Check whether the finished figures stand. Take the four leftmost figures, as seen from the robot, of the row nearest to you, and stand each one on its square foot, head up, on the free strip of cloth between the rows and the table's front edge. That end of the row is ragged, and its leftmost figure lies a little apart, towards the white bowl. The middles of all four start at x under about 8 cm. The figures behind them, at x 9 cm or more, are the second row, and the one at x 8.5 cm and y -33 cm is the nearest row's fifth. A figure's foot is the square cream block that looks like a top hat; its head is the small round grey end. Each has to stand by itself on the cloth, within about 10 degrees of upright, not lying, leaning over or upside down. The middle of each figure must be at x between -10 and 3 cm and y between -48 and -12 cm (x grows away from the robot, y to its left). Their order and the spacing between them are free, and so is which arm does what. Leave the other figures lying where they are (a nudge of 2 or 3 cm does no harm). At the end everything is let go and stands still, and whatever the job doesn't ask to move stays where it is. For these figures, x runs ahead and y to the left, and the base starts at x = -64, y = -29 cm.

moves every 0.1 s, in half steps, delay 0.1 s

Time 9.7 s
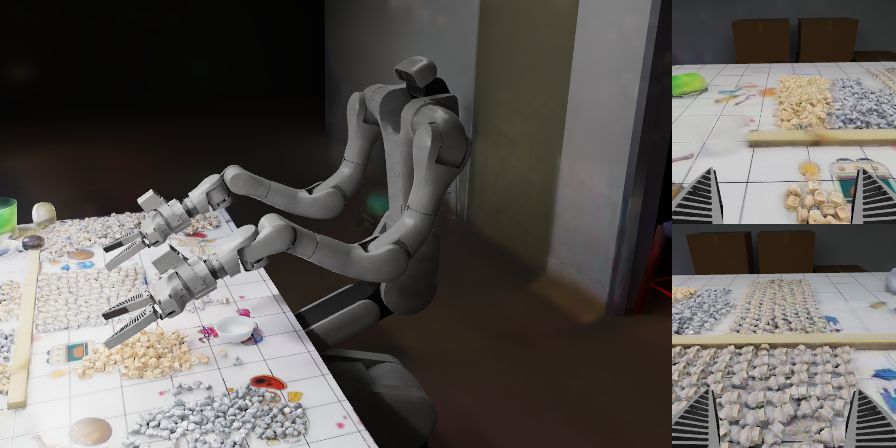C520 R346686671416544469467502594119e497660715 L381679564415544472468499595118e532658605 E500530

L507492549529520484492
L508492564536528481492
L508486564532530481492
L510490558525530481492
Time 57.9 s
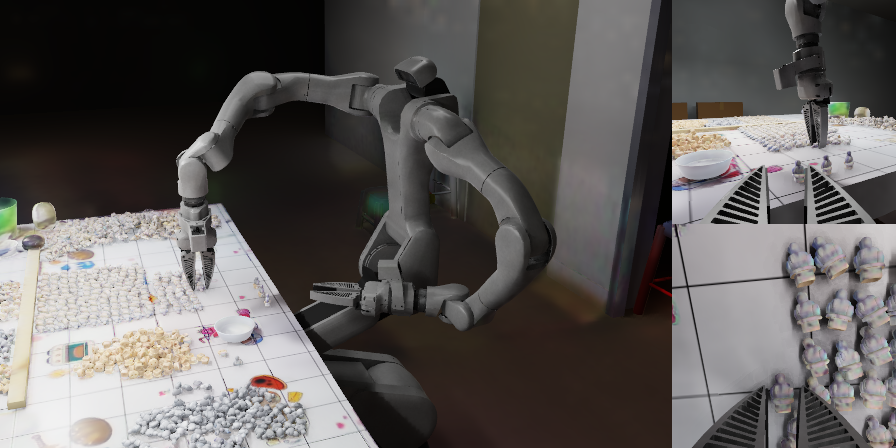C520 R411703668497599510403499475027e448592723 L487689635401499515515500599033e590633572 E500530

hold
hold
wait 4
R500500500500500500495
R500500500500500500495
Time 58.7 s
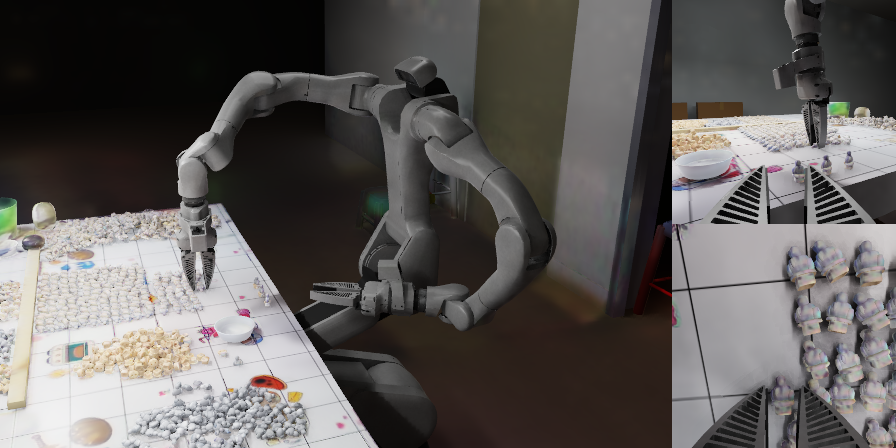C520 R411703668497599510403500475025e448591723 L487689635401499515515500599033e590633572 E500530

R500500500499500502495
R500500500499500502495
R501498503500500500495
R500498500500500500495
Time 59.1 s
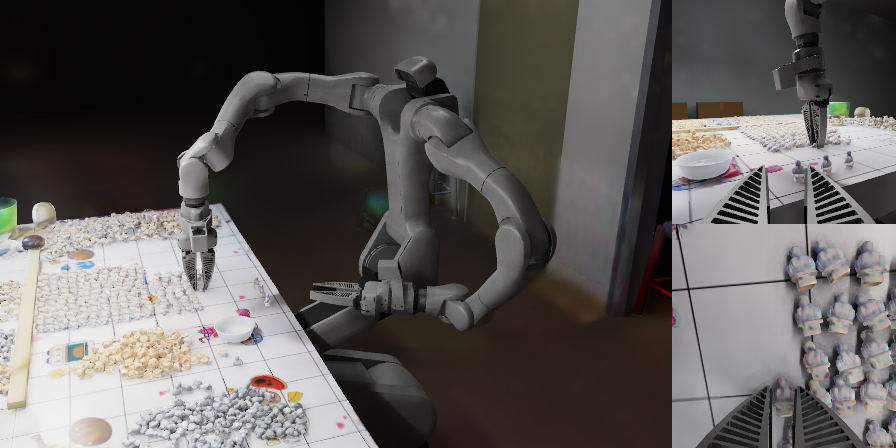C520 R411703668496599510403499474020e448591723 L487689635401499515515500599033e590633572 E500530

R500498500500500500495
R500498500500500500495
R498490499500500500509
R498480499
